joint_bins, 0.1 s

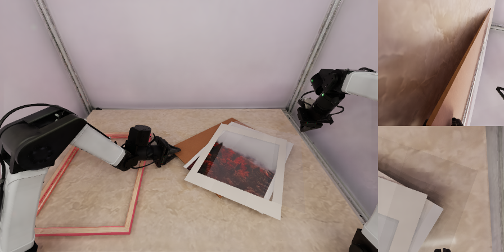R joints -6 113 98 -60 0 0, 435 -448 125, 25 -2 -97, -10 -99 0, 0. L joints -33 125 59 37 25 -85, 401 56 30, 44 -78 -45, 34 -32 89, 13. Camera -86 3 579, 77 0 -64, 0 -100 0

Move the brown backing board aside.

128 128 128 128 128 128 0 128 128 129 127 127 128 0
